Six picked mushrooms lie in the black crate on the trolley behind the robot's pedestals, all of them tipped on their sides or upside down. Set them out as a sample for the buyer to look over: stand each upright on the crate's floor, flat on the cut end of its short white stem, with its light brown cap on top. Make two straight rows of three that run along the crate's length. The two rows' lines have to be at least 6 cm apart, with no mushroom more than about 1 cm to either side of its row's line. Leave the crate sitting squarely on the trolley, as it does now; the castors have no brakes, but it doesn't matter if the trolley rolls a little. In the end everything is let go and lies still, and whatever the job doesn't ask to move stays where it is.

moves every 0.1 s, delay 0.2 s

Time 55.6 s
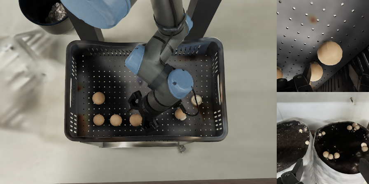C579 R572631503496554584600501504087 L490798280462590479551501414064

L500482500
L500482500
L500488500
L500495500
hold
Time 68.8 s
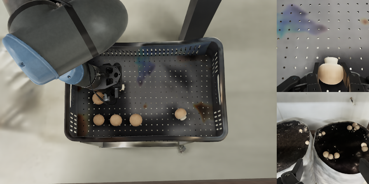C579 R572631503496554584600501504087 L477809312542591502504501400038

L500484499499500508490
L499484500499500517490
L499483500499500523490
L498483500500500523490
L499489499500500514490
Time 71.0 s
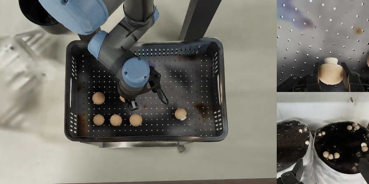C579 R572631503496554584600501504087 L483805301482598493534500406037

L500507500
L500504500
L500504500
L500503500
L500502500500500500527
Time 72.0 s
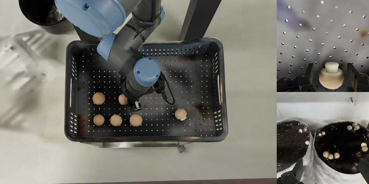C579 R572631503496554584600501504087 L483809301477597491534500406064

L501484500502499495500
L502483500503499491500
L503483500504499488500
L503483500504500488500
L503483500504500487500
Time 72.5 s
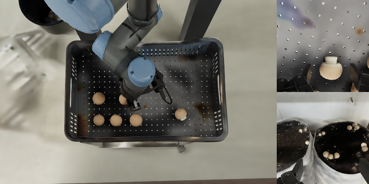C579 R572631503496554584600501504087 L483803301485599495535500406064

L502482500504500487500
L502488500503500492500
L501494499501500497500
hold
hold
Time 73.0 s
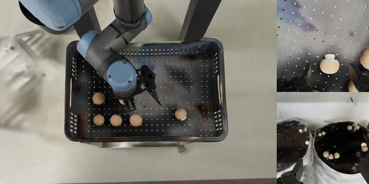C579 R572631503496554584600501504087 L484798302500600500535500406064

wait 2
L499504499
L497510499500502500500
L496515498501503499500
L495515498501503499500
L496515498503502493500
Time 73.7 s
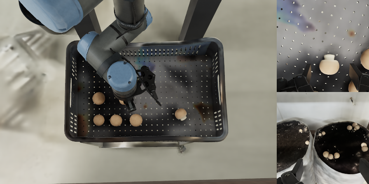C579 R572631503496554584600501504087 L483800301500600500533500406064

L497515499504502487500
L498515499504502487500
L499514500503501491500
L500510500501500497500
L500508500
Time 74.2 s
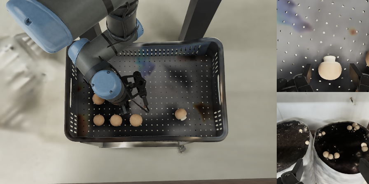C579 R572631503496554584600501504087 L482806300514599505530500405064

L500506500
L499505500
L499503500
L500501500500500500460
L500501500500500500460
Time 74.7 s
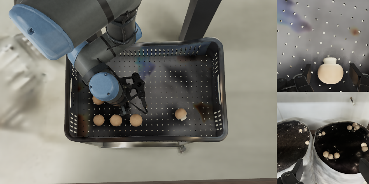C579 R572631503496554584600501504087 L482808300515599505530500405064

L500500500500500500460
L500500500500500500460
L500500500500500500461
L500500500500500500462
L500494500500500500463
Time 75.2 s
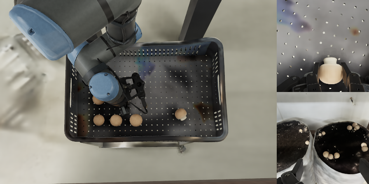C579 R572631503496554584600501504087 L482809300515599505530500405037

L500489500500500500463
L499483500498500508490
L499483499495500516490
L500482499495500514490
L500482500497500507490
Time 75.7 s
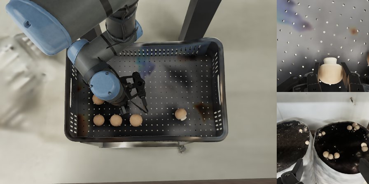C579 R572631503496554584600501504087 L482804300506600503530501405037

L500488500
L500494500
hold
hold
L497500500498500507490
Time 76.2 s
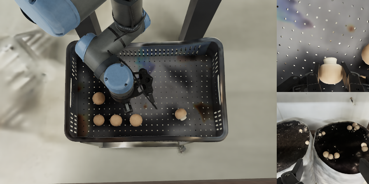C579 R572631503496554584600501504087 L482800300500600500530500405037

L494501500497501515490
L492501500495501521490
L492501499494501521490
L492500500494501520490
L492501500494501520490
L491502501495501520490
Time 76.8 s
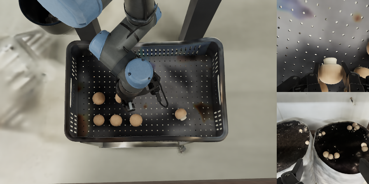C579 R572631503496554584600501504087 L478800300473596493529501404037

L491502501495501521490
L492503501495501521490
L493503501494501521490
L494506501494501520490
L495507500495501520490
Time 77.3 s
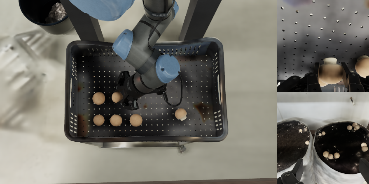C579 R572631503496554584600501504087 L474801300444581485527502404037

L497511500497500515490
L498513500498500511490
L499512501499500505490
L500508500
L500504500
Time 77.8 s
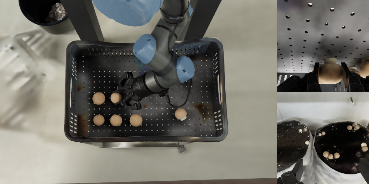C579 R572631503496554584600501504087 L473806300427566482526502403037

L500503500
L500502500500500500527
L500501500500500500527
L500500500500500500527
L499500501500500500519
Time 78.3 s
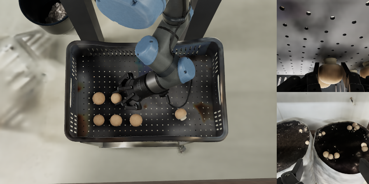C579 R572631503496554584600501504087 L473807300427566482526502403045

L499495500500500500507
L500489500
L501484500502500492500
L502483500504500484500
L501484500505500477500
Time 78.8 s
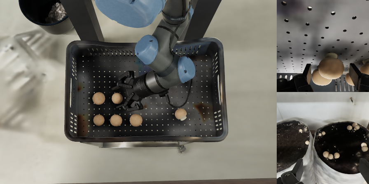C579 R572631503496554584600501504087 L473804300428567482526502403064

L503484500505500477500
L502484500505500478500
L502483500505500479500
L501489499492520485500
L501494500481542490500
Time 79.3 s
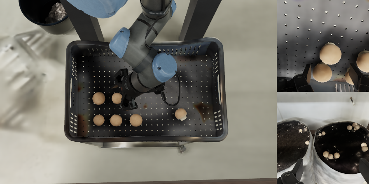C579 R572631503496554584600501504087 L474797301456589489526501404064

L501499500474559494500
L500500500474559493500
L501499499484537495500
L501499499493517498500
hold
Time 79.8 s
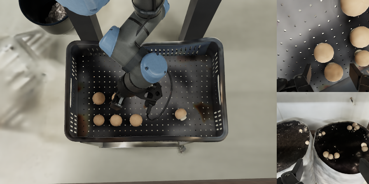C579 R572631503496554584600501504087 L474796300460591489454470416064

hold
L518503494498503495500
L561509480494510485500
L614514466491518473500
L646512460492522466500
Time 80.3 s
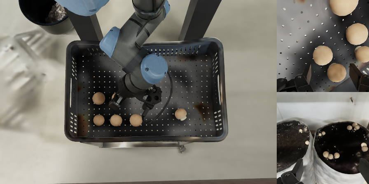C579 R572631503496554584600501504087 L481797298465593489449472419064

L600506475496515477500
L586500481498512480500
L560498489499509486500
L551498490499507488500
L512500499501502497500
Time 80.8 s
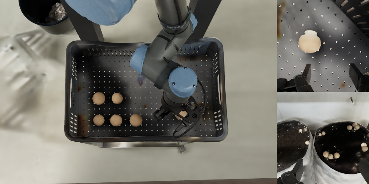C579 R572631503496554584600501504087 L530799286501599486423492437064

hold
hold
hold
hold
L500506500
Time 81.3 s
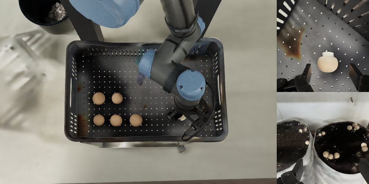C579 R572631503496554584600501504087 L533799286503599487422495438064

L500511499
L500516499499501500500
L500515499
L500515499493501499500
L501515499488500497500
L500516500488500497500
L499515501492500498500
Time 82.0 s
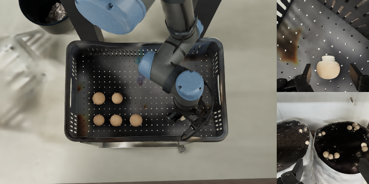C579 R572631503496554584600501504087 L533806285505598480421491439064

L499511501496500499500
L500507501
L499505501
L500504501
L500503501
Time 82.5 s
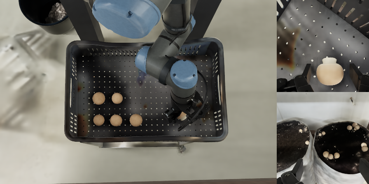C579 R572631503496554584600501504087 L533810285507596472421489440064

L501501500500500500460
L500501500500500500460
L500500500500500500460
L500500500500500500460
L500500500500500500460
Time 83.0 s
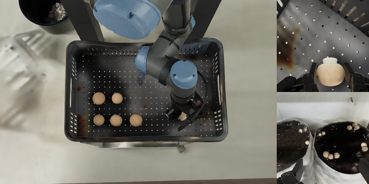C579 R572631503496554584600501504087 L533811285507596472421489440041

L500500500500500500460
L500494500500500500460
L500488500
L500483501508500502490
L500482501516500504490
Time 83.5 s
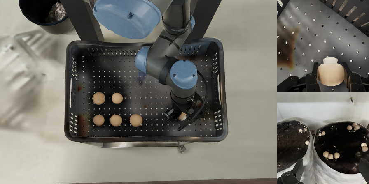C579 R572631503496554584600501504087 L533810286507596472421489440040

L501481500514500503490
L501481499506500501490
L501488499
L501494499
hold
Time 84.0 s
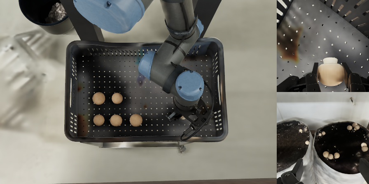C579 R572631503496554584600501504087 L533803286503599486421494439040

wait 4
L497500501500499502490
L488503505502494507490
L475506510504486513490
L462507515506478519490
L452506519509473523490
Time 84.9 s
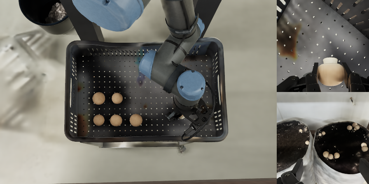C579 R572631503496554584600501504087 L529804287497599488426490433040

L445503522512470526490
L441498523515468527490
L442493523517468526490
L446489521518470524490
L454487517517474521490
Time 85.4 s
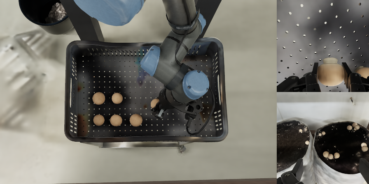C579 R572631503496554584600501504087 L504804296462592497471484406040

L464487513515480516490
L477491508510488510490
L489496504505495504490
L496499501
hold
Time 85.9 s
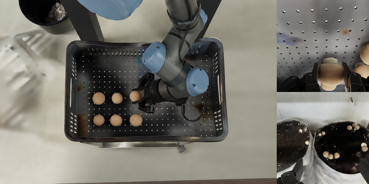C579 R572631503496554584600501504087 L490800301442581500500500400040

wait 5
L500505500500500508490
L499509500500500515490
L500513500500500520490
L498514501500500520490
L499514500500499515490
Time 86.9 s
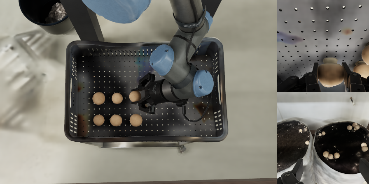C579 R572631503496554584600501504087 L489802301431572500500500400040

L499514500500499510490
L499510501500500505490
L500507501
L499505501
L499505500
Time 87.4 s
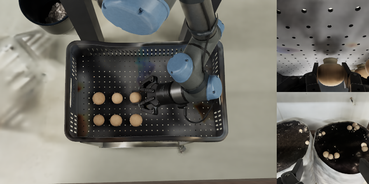C579 R572631503496554584600501504087 L489806301421561500500500400040

L499505500
L500503500500500500524
L499502501500500500524
L500501501500500500524
L499501501500500500517
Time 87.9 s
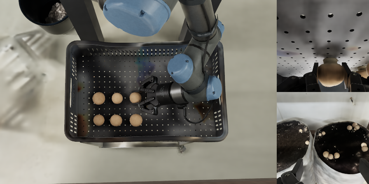C579 R572631503496554584600501504087 L489807301421561500500500400047

L500495500500500500505
L500489500
L500484500500500492500
L501484500500500483500
L501484500500500477500
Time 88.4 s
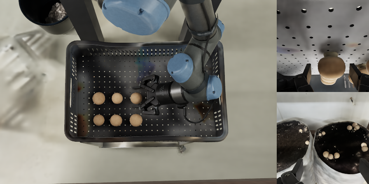C579 R572631503496554584600501504087 L489805301422562500500500400064

L503484499499500477500
L501490500500500485500
L501495500500500493500
hold
hold
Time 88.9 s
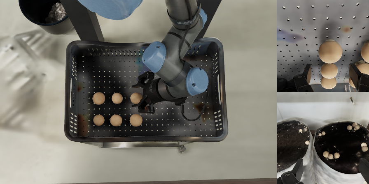C579 R572631503496554584600501504087 L490799301442581500500501400064

hold
L500494498500500498500
L499478493501501493500
L497456487503503485500
L493434482504503478500
L488421481503503473500
L483413481500501471500
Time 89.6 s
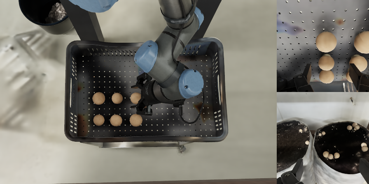C579 R572631503496554584600501504087 L489787298455589504498504400064

L479413484498500471500
L478421489496498474500
L480436494495498480500
L487458497495498487500
L494481499497499494500
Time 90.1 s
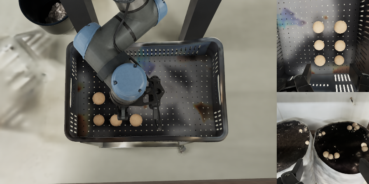C579 R572631503496554584600501504087 L480750291495600502500502400064

L498496500
hold
hold
hold
hold
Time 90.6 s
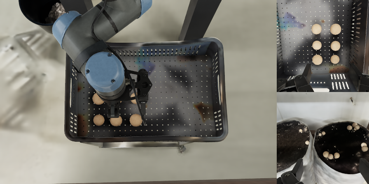C579 R572631503496554584600501504087 L478746291500600500501500400064

hold
hold
hold
hold
hold
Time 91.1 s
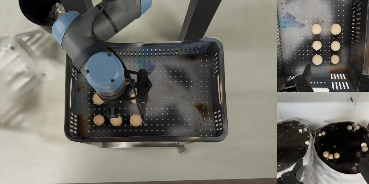C579 R572631503496554584600501504087 L478746291500600500501500400064

hold
hold
hold
hold
hold
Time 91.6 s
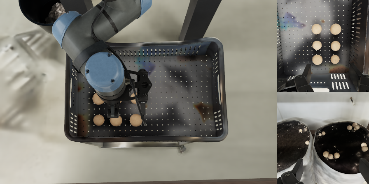C579 R572631503496554584600501504087 L478746291500600500501500400064

done
